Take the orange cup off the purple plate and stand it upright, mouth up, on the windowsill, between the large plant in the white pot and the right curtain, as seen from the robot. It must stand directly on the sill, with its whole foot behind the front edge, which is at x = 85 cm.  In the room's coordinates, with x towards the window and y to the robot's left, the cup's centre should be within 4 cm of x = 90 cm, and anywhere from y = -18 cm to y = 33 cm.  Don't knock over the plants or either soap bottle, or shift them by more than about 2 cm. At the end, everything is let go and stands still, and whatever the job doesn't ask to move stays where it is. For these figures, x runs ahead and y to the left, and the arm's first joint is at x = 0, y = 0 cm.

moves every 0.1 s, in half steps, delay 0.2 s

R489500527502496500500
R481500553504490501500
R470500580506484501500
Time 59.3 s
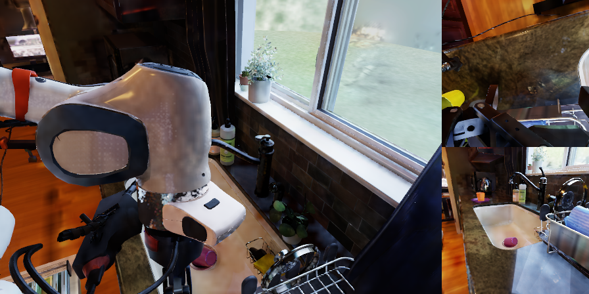C532 R485610305498597474481525595089e367529316

R461498596508482500500
R452496600508480500500
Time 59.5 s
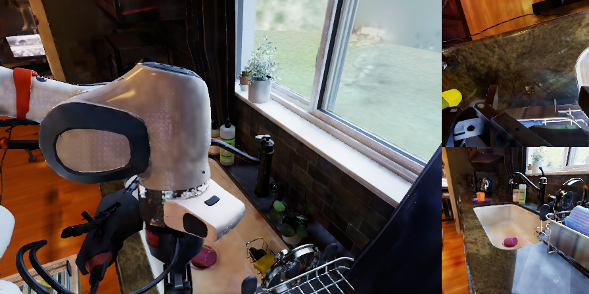C532 R484611308498597475479524595089e366529316

R457494575506484501500
R454494573506484501500
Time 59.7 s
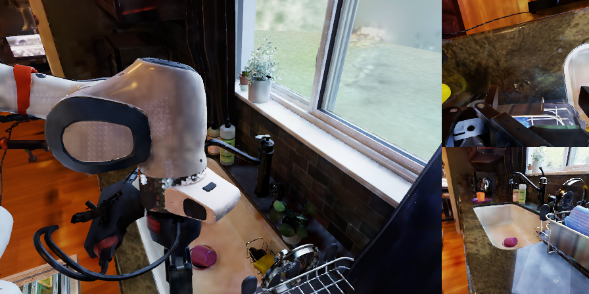C532 R483611315499597476474523594089e365529315

R453496576508484500500
R449496587508480500500
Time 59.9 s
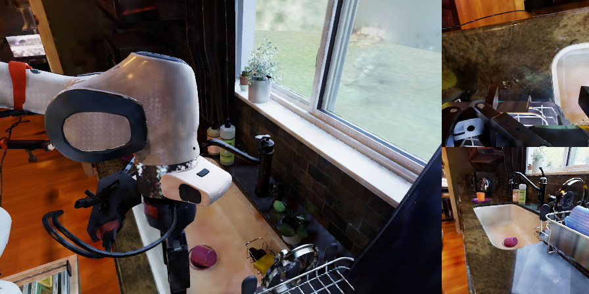C532 R481611320500597477471522593089e364530314

R456496569506484501500
R454496569506482501500
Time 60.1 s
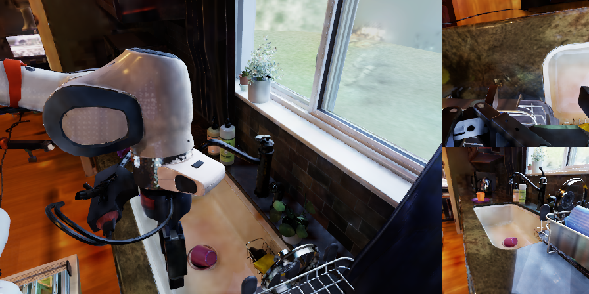C532 R479611327501598479467520592089e361531313

R452496574508480500500
R449498585510476500500
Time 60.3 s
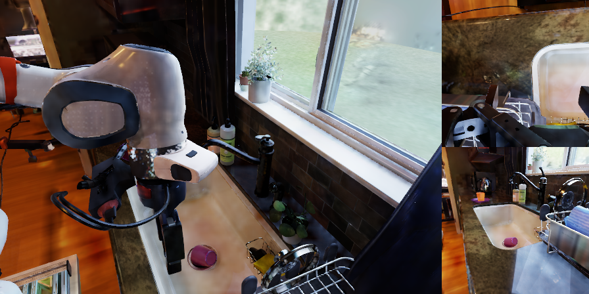C532 R477611333502598480463519591089e360531312

R457496567508480500500
R455498567508478500500
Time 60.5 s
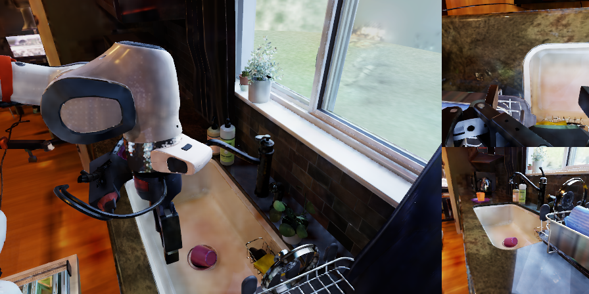C532 R474611338503598482459517590089e359532311

R456498571508478500500
R453500584510474500500
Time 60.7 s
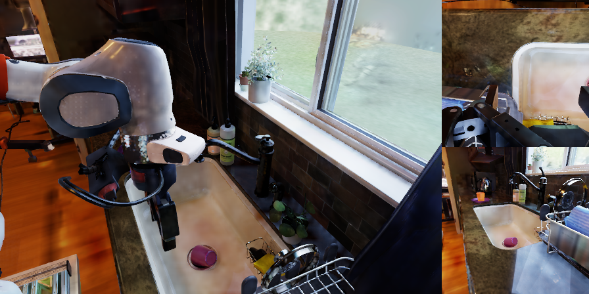C532 R472611344504599484455516588089e358533310

R461498568508478498500
R462498570508478498500
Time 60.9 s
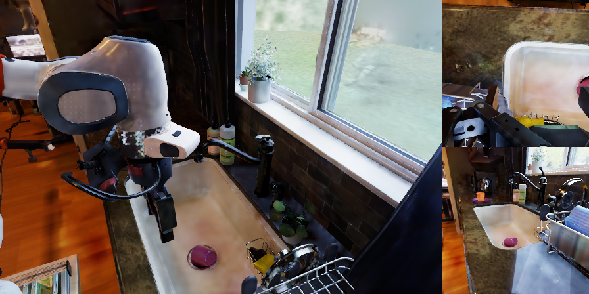C532 R469611349504599486451514586089e357533309

R461500574510476498500
R457502585512472497500
